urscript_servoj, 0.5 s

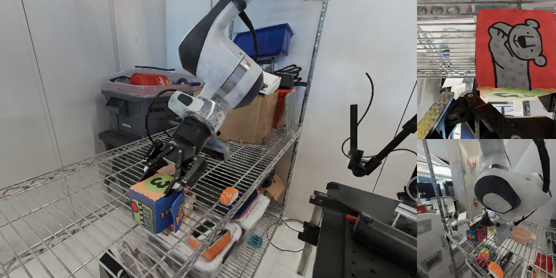R joints -27 51 25 -100 46 131 -135, 633 104 96, 4 79 -61, -100 4 -2, 68. Camera 354 333 345, 52 -77 -37, -82 -57 4
servoj([-0.4796, 0.8969, 0.4332, -1.7473, 0.7966, 2.2867, -2.3642])
rq_move(59)

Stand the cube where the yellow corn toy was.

servoj([-0.4616, 0.9685, 0.4181, -1.6786, 0.7855, 2.2805, -2.3657])
rq_move(176)
